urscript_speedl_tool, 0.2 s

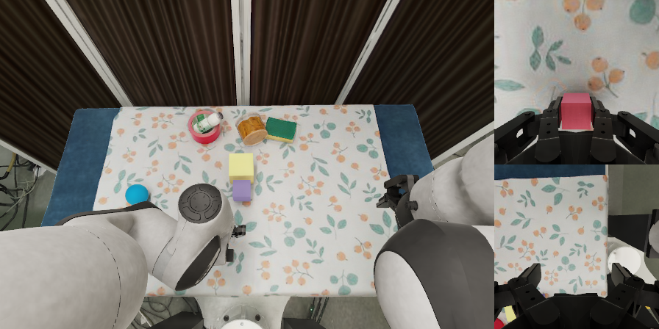R 232 467 72, 1 100 -1, -3 -1 -100, 85. L -80 741 109, 0 100 0, -100 0 5, 32. Camera 773, -1 92 39, 100 2 0

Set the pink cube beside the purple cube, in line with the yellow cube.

speedl(in_tool([0.000, 0.000, 0.000, 0.00, 0.00, 0.00]), a=5) # right
rq_move(0) # right
speedl(in_tool([0.020, 0.010, -0.072, 0.00, 0.00, 0.00]), a=5) # left
rq_move(255) # left
